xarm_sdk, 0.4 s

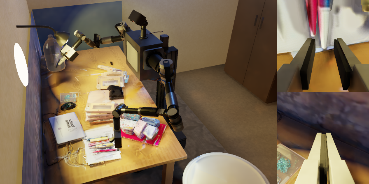R 672 -340 272, 79 23 -57, 35 -93 10, 0. L 460 509 18, 0 0 -100, -27 -96 0, 18. Base. Head 9 52. Camera 802 1685 1300, -32 -76 -56, -92 38 0
right.set_servo_cartesian([671.8, -340.0, 272.2, 169.6, -54.6, 28.9])
right.set_gripper_position(0)
left.set_servo_cartesian([460.2, 509.5, 18.5, 180.0, -0.2, -15.7])
left.set_gripper_position(182)
base.move(0.0, 0.0, 0.0)
head.move(8.6, 51.6)

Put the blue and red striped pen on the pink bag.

right.set_servo_cartesian([671.9, -340.0, 272.1, 169.6, -54.6, 28.9])
left.set_servo_cartesian([461.2, 509.4, 17.2, 179.9, -0.2, -16.0])
left.set_gripper_position(0)
head.move(8.5, 51.6)
